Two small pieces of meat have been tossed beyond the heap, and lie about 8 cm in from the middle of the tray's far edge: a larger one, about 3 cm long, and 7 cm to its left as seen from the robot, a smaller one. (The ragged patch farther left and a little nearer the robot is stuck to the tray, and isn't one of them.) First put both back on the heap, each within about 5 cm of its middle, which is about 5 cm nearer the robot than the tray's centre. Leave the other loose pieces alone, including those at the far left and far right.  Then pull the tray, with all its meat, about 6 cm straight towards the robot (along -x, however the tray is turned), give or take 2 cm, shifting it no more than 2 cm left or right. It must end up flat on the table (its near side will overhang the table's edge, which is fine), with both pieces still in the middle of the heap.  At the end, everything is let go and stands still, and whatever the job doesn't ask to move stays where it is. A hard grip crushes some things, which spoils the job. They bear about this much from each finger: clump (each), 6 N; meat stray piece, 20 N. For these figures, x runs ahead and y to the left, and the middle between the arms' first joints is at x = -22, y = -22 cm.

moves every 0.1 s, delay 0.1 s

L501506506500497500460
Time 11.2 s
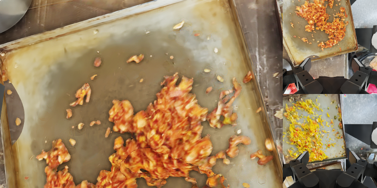C572 R582612259500600501493501400085e573529140 L443613263499600498495498400085e439529146

L502513512500494500460
L504529527500487500460
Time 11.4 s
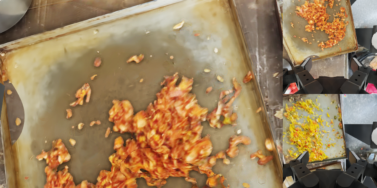C572 R582612259500600501493501400085e573529140 L443613264499600499497499400073e439528147

L506543539500481500460
L508557549499473500466
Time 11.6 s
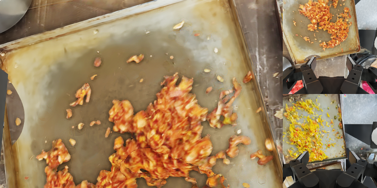C572 R582612259500600501493501400085e573529140 L444617269499600500504501400055e440526152

L509565554498468499474
L510567557498462499483
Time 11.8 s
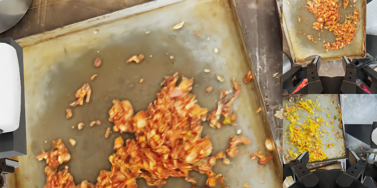C572 R582612259500600501493501400085e573529140 L445623273499600501515501401042e441524159

L510566560498459499492
L510565562498456499500
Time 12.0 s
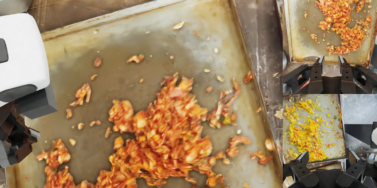C572 R582612259500600501493501400085e573529140 L446633281498600501533501406030e442521171

L510565563499454498500
L510565564499454498500
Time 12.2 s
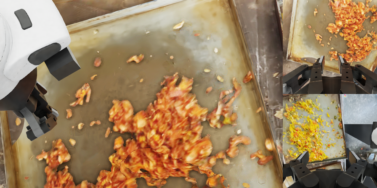C572 R582612259500600501493501400085e573529140 L448642289499600500554501416030e443521185

L509566564499455499500
L508567560499457500500
